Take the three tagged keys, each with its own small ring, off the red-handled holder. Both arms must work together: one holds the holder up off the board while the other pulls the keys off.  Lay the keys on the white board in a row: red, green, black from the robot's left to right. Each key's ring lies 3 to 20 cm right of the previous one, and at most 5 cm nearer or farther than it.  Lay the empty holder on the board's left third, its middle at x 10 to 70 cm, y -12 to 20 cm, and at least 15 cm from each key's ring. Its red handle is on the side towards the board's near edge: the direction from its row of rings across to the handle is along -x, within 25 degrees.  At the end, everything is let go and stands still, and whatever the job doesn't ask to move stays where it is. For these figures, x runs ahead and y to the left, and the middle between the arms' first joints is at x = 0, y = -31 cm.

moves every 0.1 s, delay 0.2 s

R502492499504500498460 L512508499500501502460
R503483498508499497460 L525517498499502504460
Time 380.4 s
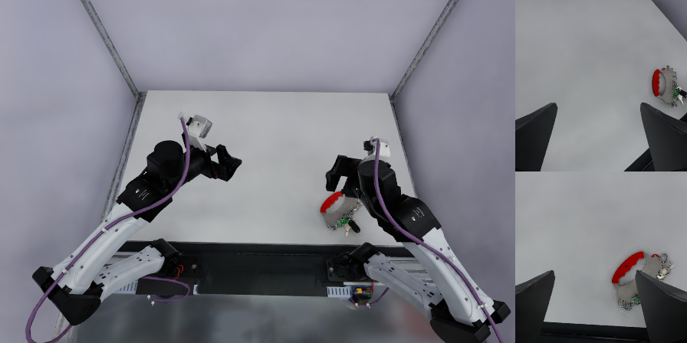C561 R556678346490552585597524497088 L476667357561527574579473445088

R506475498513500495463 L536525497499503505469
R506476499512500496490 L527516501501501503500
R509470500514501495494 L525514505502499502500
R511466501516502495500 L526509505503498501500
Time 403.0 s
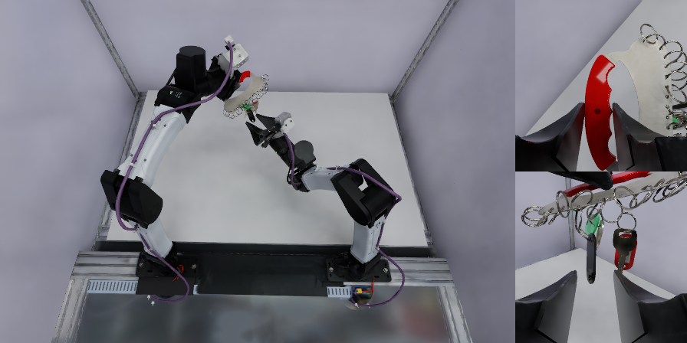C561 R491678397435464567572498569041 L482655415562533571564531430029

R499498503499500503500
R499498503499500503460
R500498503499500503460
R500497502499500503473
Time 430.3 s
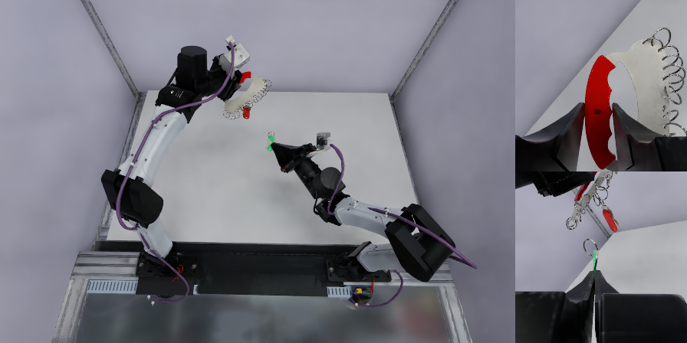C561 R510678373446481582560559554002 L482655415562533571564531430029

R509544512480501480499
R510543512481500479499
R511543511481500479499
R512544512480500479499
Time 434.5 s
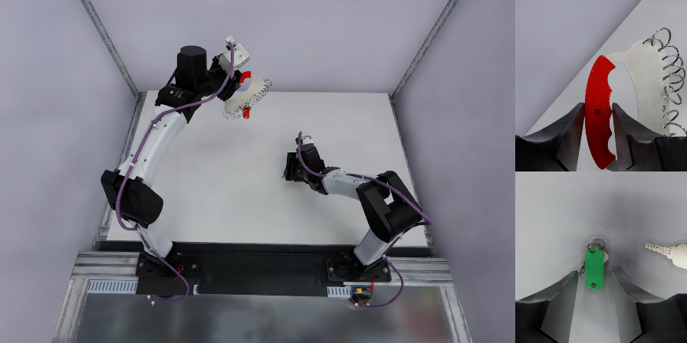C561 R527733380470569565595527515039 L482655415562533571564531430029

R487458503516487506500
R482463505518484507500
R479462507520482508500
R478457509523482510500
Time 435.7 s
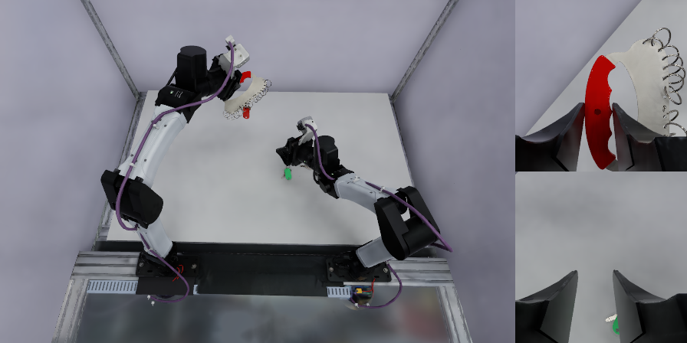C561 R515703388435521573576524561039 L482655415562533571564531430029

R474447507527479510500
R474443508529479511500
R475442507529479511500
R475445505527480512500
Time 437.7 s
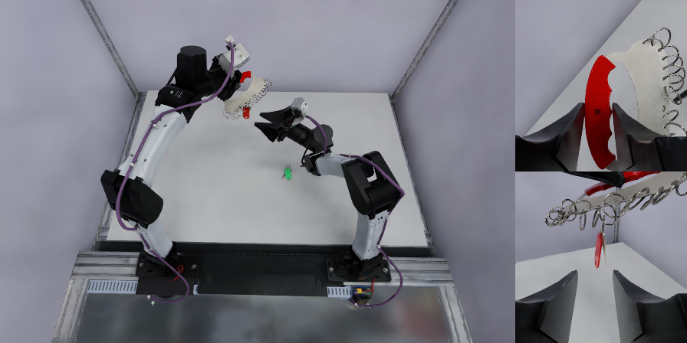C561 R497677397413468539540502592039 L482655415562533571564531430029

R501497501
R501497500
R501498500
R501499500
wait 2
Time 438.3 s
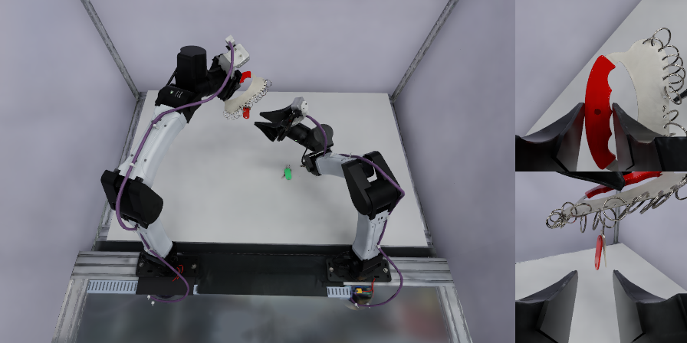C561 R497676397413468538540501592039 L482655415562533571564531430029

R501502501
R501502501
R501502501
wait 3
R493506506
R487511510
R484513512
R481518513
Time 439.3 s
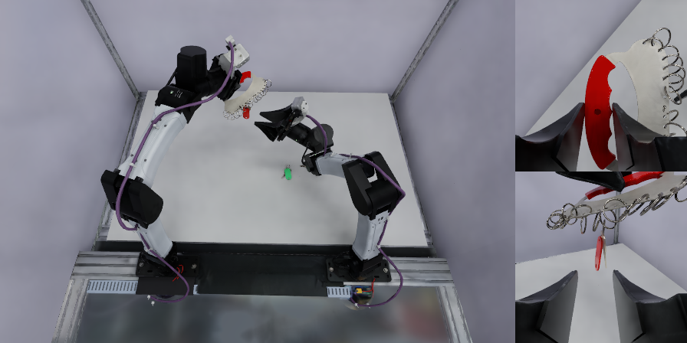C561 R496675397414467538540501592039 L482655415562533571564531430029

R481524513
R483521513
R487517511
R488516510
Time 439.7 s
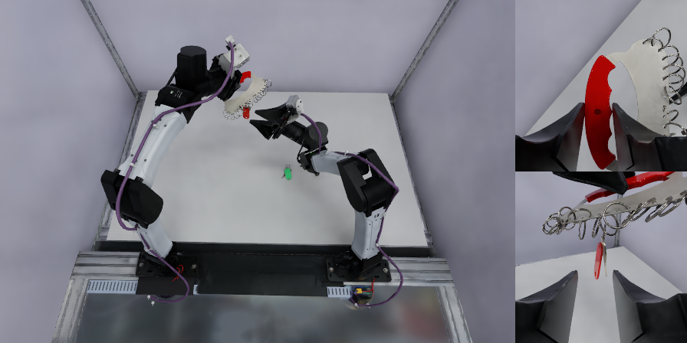C561 R492676399413467537539500592039 L482655415562533571564531430029

R488516510
R486517511
R485518511497501499500
R487519510497501499500
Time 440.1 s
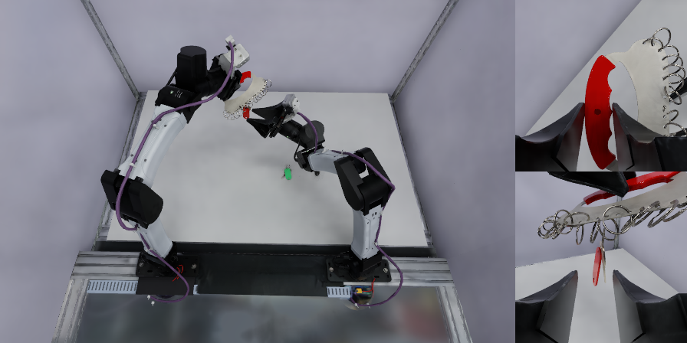C561 R490675400414466537539500592039 L482655415562533571564531430029

R490519509497501499500
R493518507497501498500
R494517506498501498500
R494517506498501498500
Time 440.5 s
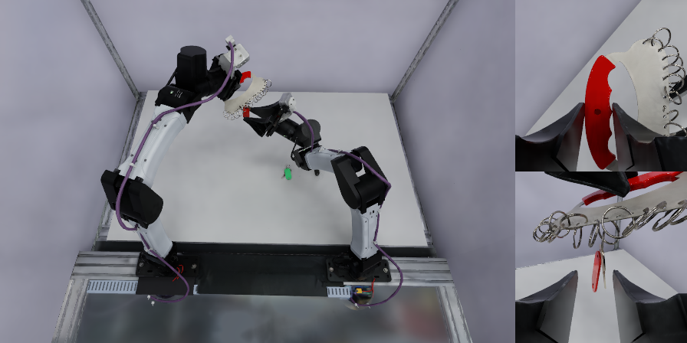C561 R488676401414466537539500592039 L482655415562533571564531430029

R494516505498501499461
R495515505498501499461
R497511503498501499474
R498505500 L501498501
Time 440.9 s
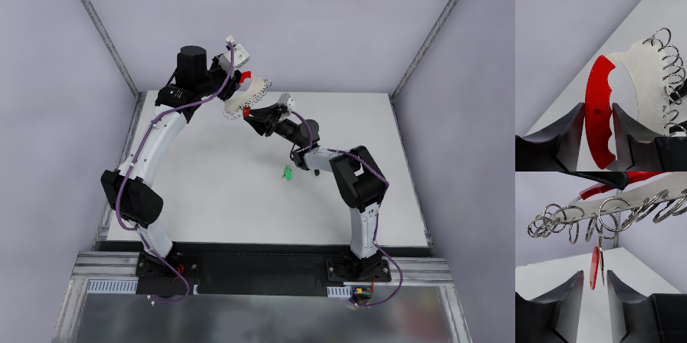C561 R487679403414467539541502591002 L482656415562534571564531430029

R498504498 L501495501
R498504498 L501495501
R498504498 L501495501
R499503498 L501495501
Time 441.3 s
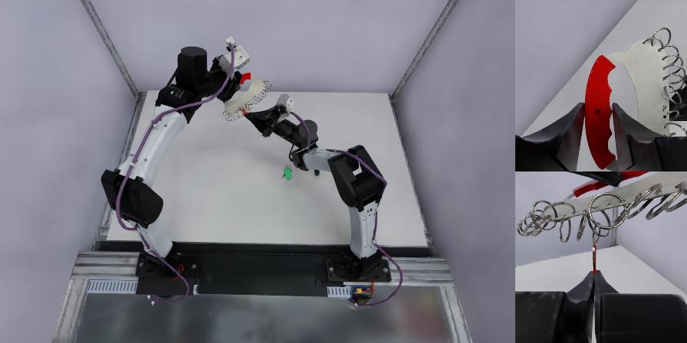C561 R487679403414467540541501591001 L482656415561534571564531430029

R499503498 L501495501
R499504498 L501495501
R499503498 L501495501
R499503499 L500496501
R499503499 L500496501
R499503499 L501496501
R499503499 L501496501
R499503499 L500496501
R499503499 L501496501
R499503499 L501496501
R499503499 L501496501
R500502500 L501496501
R500503500 L501496501
R500503500 L501496501
R500503500 L501497501
R500504500 L501498501
R500504500
R499504500
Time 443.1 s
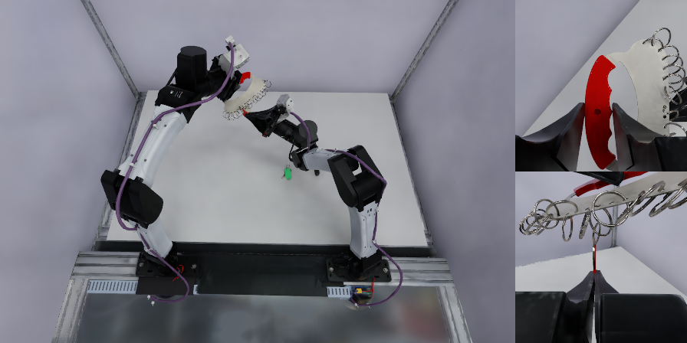C561 R487679403414466539541501591001 L482656415561534571564531430029

R502501493492502503499
R503498486486504507499
R505494480480506510499
R507487477477506512499 L501495500
R510481478477507514499 L499491502504499499490
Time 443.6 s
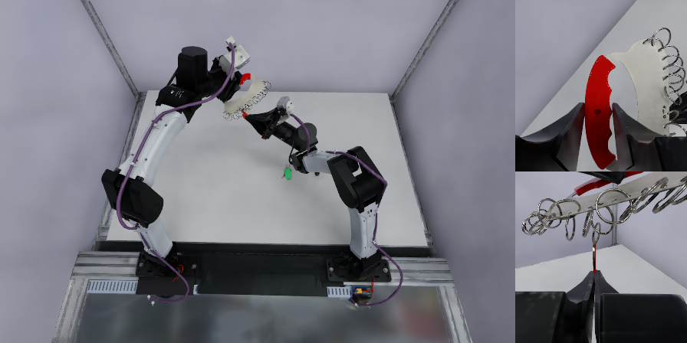C561 R487681400417467545544510589001 L482658415562536570563530428029

R512479479477507516499 L497491503504498499490
R514477480478507518499 L494491505504497499490
R517477482480508519499 L492491507504496500490
R519476484480508520499 L489492508505495501490
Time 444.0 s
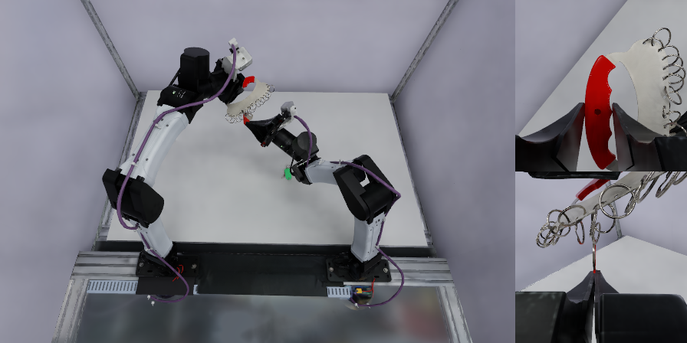C561 R488679394424470557548534581001 L485657413566536566561527425029

R522475485481509521499 L486492510505494502490
R526473487482509523499 L484492511506494502490
R531472488483510524499 L483493512506493503490
R536472487485510524499 L482493513506493503490
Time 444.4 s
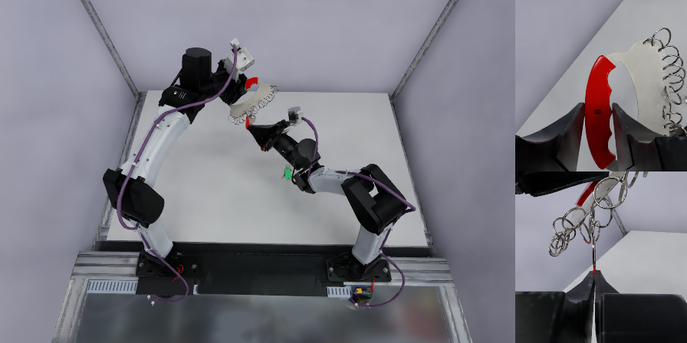C561 R491677389432473568547556568002 L487657411568535565560525424029

R540475486487510522499 L480494513506493504490
R541482479492508517499 L479495513505492504490
R540488476496507513499 L476495515506491505490
R537494475499505509499 L472495518507489506490
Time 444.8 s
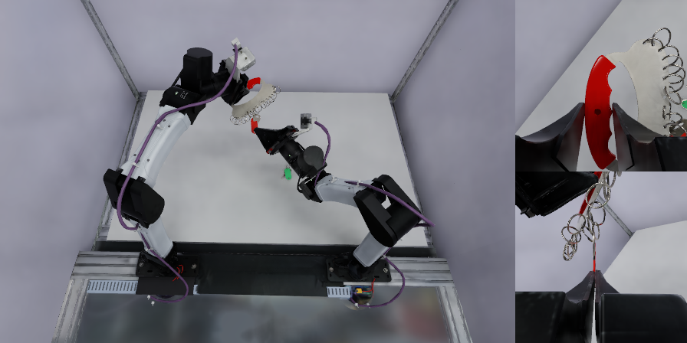C561 R498673384441473576540572557002 L490657410571534562558523422029

R528495482500505507499 L464495524508487507490
R524495485500504505499 L460494527509485507490
R521475489505504508499 L483512503498495506490
R522465487508504510499 L508528486490504505490
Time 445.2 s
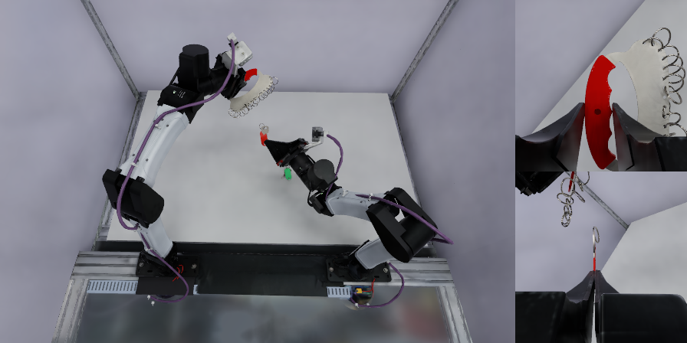C561 R504682377441481579542576550002 L479648419560524576568534435029

R521463488509504511499 L519533481487508503490
R519465490509504511499 L515533483486507503490
R518467492509504511499 L507532487487505502490
R517465492509504511499 L502529490488504502490
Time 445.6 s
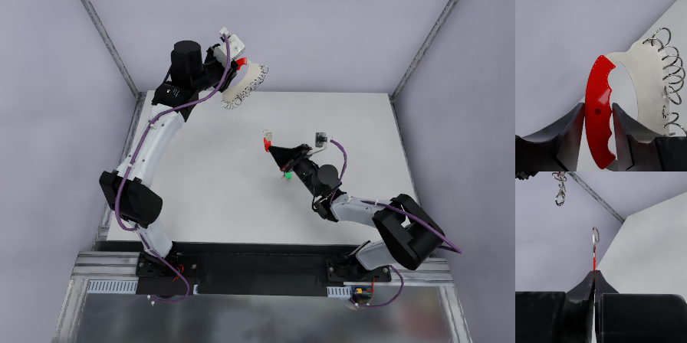C561 R507683373441481579542576549002 L481648418560524576567537436029

R518461492510504511499 L501524493491502502490
R517458492511504512499 L500514495494501501490
R516459494511504512499 L499506499497500500490
R514461497510504511499
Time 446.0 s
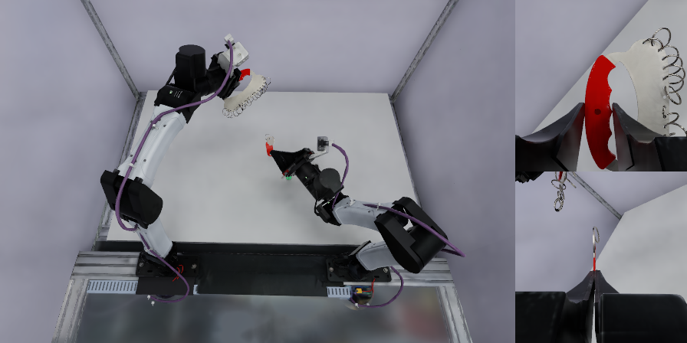C561 R509684371441482579543576549002 L482655415561532572564532430029

R513461499510504511499
R512460499510504512499 L500499502
R512460499510504512499 L501498502
R512460499510504512499 L500499502
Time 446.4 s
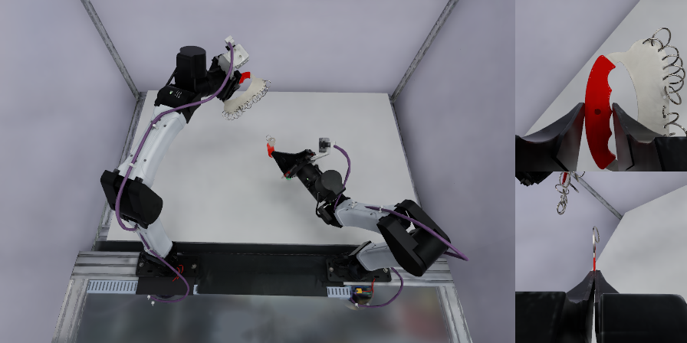C561 R509684370441482579543576549002 L482655415562534571564531430029

R511462499510504511499 L500499502
R509468499508503509499 L500499502
R506479500506502506499 L501499502
R503489501503501503499 L500498502
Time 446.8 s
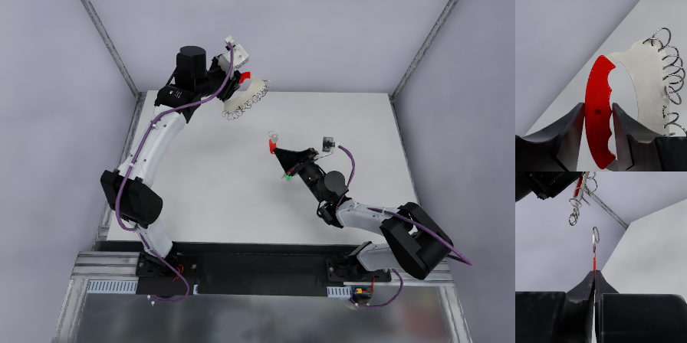C561 R511677370445473579538576552002 L482655415562534571564531430029

R501496502 L500499502
L500499502
L501499502
R498502501 L500499502
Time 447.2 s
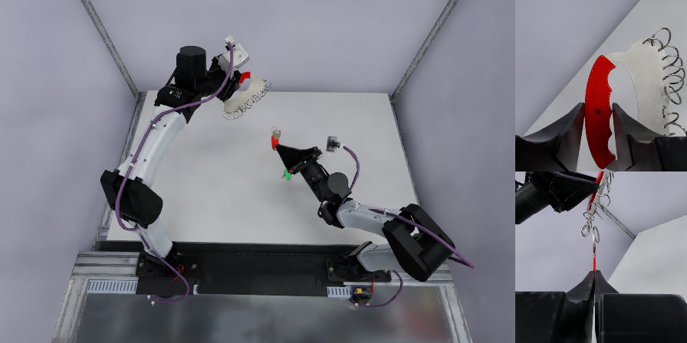C561 R512674369447469579536576554002 L482655415562533571564531430029

R498502501
R499502501
R499502502
R499502502
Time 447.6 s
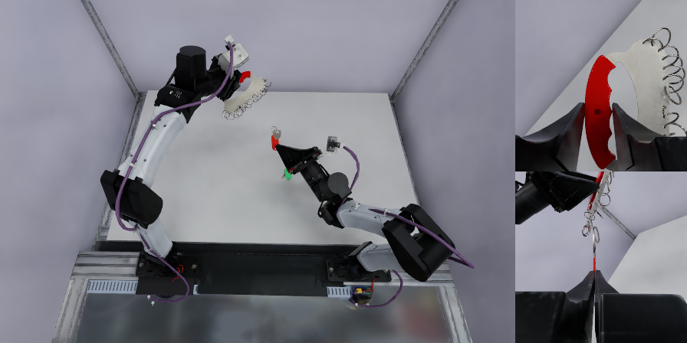C561 R512673369447469579536576555002 L482655415562533571564531430029

R499501502
R499502501
R499502501
R499503501
R500503501
R500502501
hold
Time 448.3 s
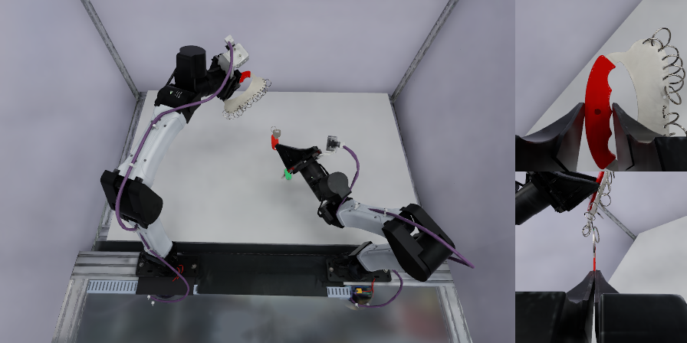C561 R512674370447469579536576554002 L482655415562533571564531430029

hold
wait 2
R496513504494501495499 L490507499499492498490
R492526508488501489499 L481516498499484495490
R489537511483502485499 L472524496498477493490
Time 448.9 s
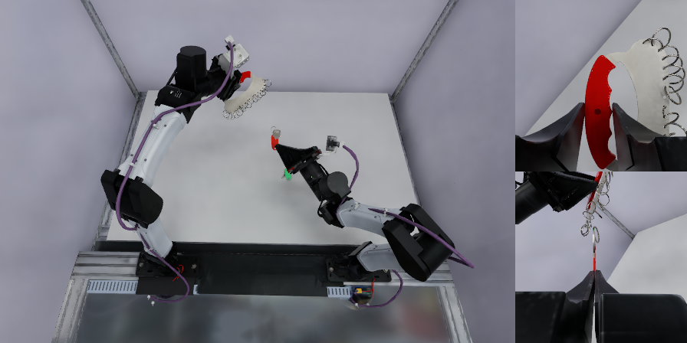C561 R512674370446470579537576553002 L482655415562533572564531430029

R488545512480503482499 L466521493498474492490
R488549512479503480499 L464507495502472490490
R486552510478503478499 L464500496505471489490
R486556510478503477499 L464502496504470489490
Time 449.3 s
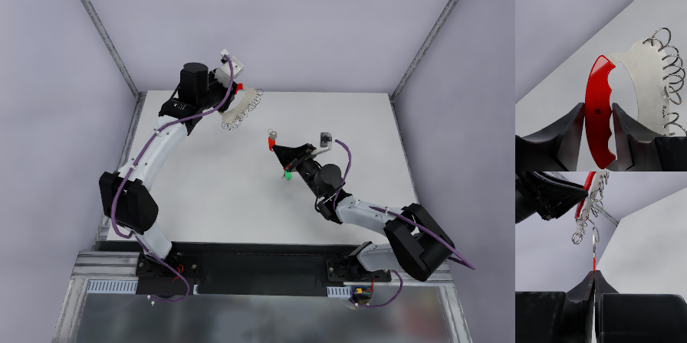C561 R509683374446490583547579540002 L474669415546538580579524443029

R487558508477503476499 L463507496503470490490
R489559508477503476499 L464510496502470490490
R490557507477503476499 L464513494502470490490
R491555506478502477499 L464513493502470490490
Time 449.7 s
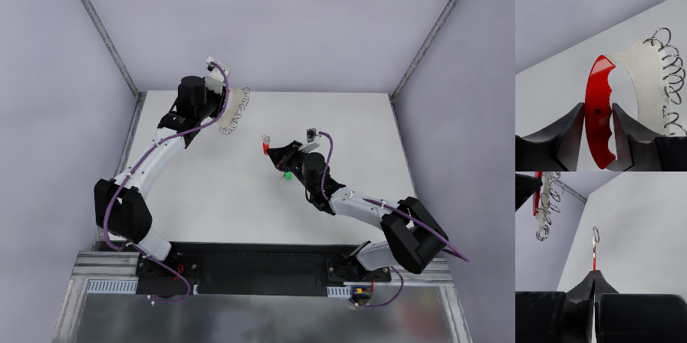C561 R504696379449518584562575522002 L464675414525535590593518467029

R491555504478502477499 L464513492503469490490
R492555503478502477499 L464513492503469490490
R493554501478502477499 L464514491502469490490
R495551498479502479499 L464514490502469490490
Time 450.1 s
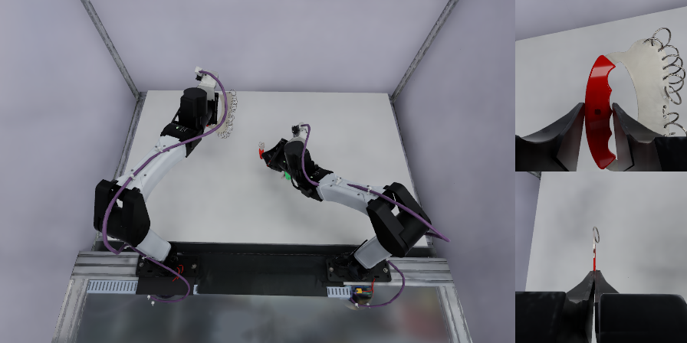C561 R500710383456545578576565505002 L454683413502536593599511493029

R498550495481502480499 L463516489502469491490
R502548491486502486499 L463521487501469491490
R504547488491501490499 L462526486499469492490
R506545486496501494499 L461530485498468492490
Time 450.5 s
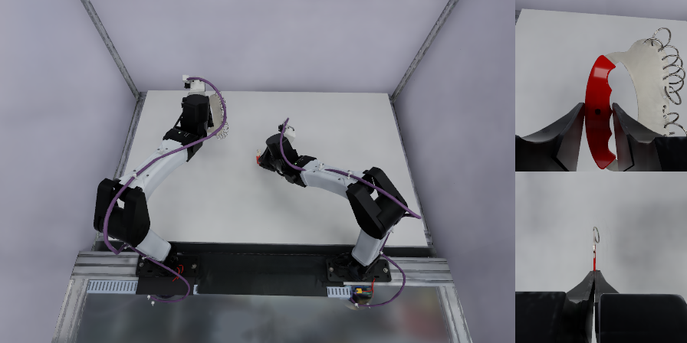C561 R498723385466565569586551494002 L446688411481536591598503520029

R506543485499501496499 L460536484497468492490
R504533487 L459544480494468493490
R500519492 L456547477493468494490
R502516491499500497531 L456546475492467494490
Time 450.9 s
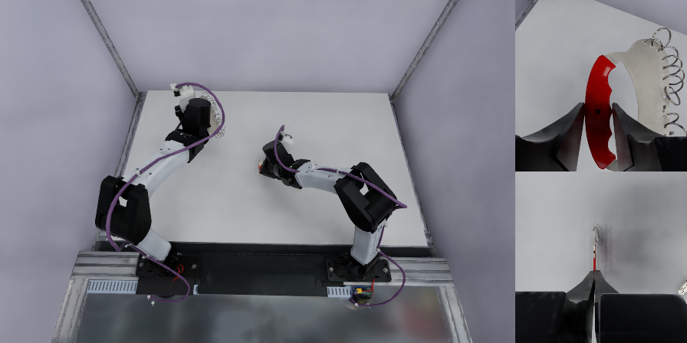C561 R499733383469568567587549491002 L439694410462538584590492544029

R504516490498500497531 L456545473493467495490
R504515490498500497526 L457544472492467495490
R504513490499500497500 L458540472493467495490
R503510492 L458536471493467495490
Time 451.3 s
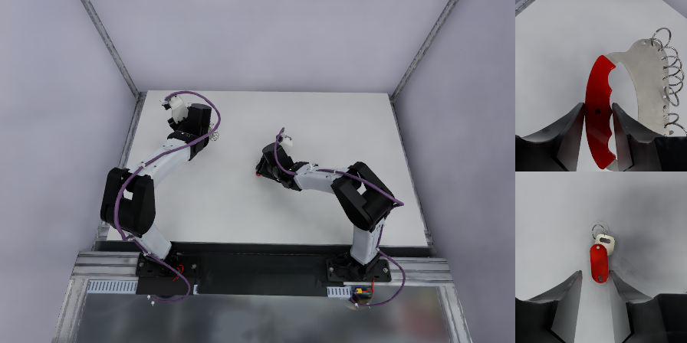C561 R499734383469568567587548491031 L429706406445546570574487566029

R500505496 L459531473495468496490
R502486495501500500508 L460528473495468497490
R505473490500500500508 L460528471495468497490
R506473490500500500506 L468519475495476500490
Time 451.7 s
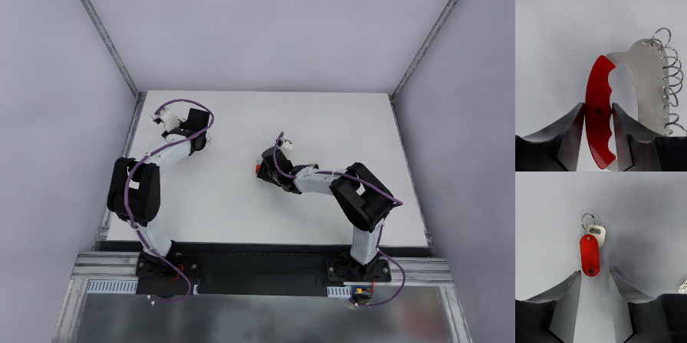C561 R500736381470569566588547491033 L420718401434555551551485584029

R511463485501499498500 L470518474494477500490
R514457482503499496500 L472518474494477500490
R514465483502499496500 L477513479494480501490
R519465479504496492500 L479515478493486502490
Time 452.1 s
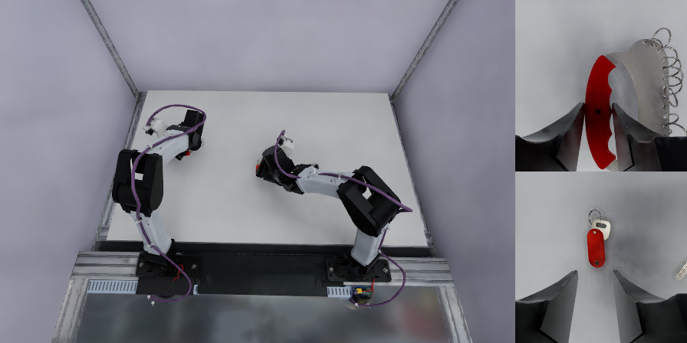C561 R501729378470568567588546492039 L414725398428560535531483594029

R524468477505494487500 L484514478493491504490
R526474477505494485500 L487510480494495504490
R527469476507493484500 L487515481493496504490
R528470478507493483500 L487518480492497505490
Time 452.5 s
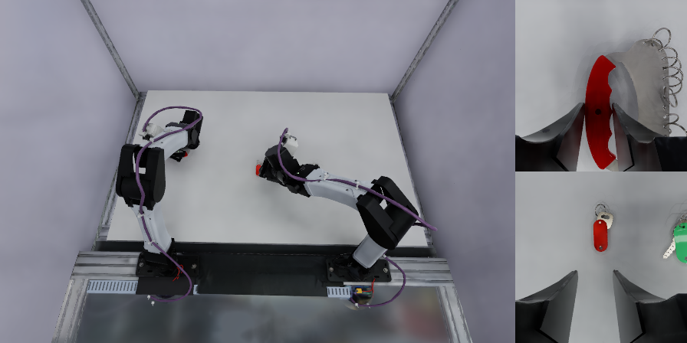C561 R504720373472567569591542497039 L411729397426562527520482596029

R529474478507493483500 L488520480492498505490
R523481484505495486500 L489516480492498505490
R521485486504495487500 L490513481492498505490
R520488487503496488500 L490511483493498505490
